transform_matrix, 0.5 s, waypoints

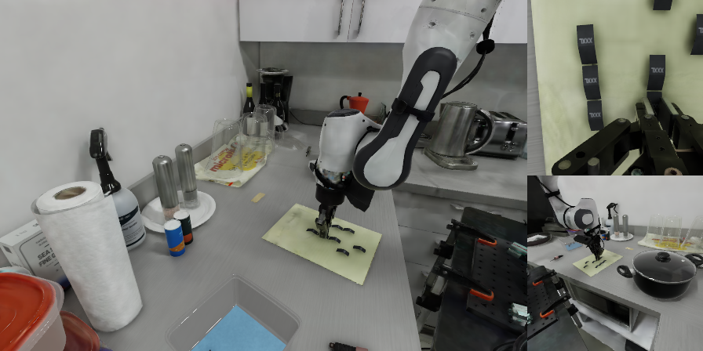R 479 103 16, 0 0 -100, -15 99 0, 12. Camera 259 645 495, 56 -69 -47, -77 -63 1
matrix: -0.989 -0.145 0.000 0.479 -0.145 0.989 0.001 0.103 0.000 0.001 -1.000 0.016; gripper: 0.012

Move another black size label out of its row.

matrix: -0.990 -0.142 0.000 0.476 -0.142 0.990 -0.001 0.122 0.000 -0.001 -1.000 0.065; gripper: 0.000
